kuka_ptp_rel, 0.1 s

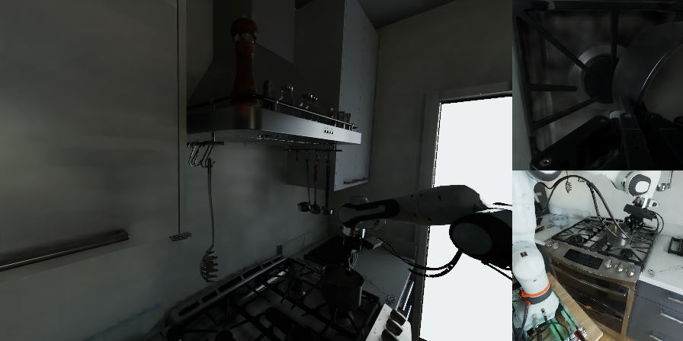R joints -4 11 -9 -103 11 110 -36, 586 -88 171, -6 17 -98, -31 93 18, 7. Camera -6 688 703, 89 -45 -9, -45 -89 2

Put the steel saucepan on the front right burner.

PTP_REL {A1 -0.71, A2 1.44, A3 -0.10, A4 0.93, A5 0.22, A6 0.38, A7 -0.91}
GRIP(0.4)
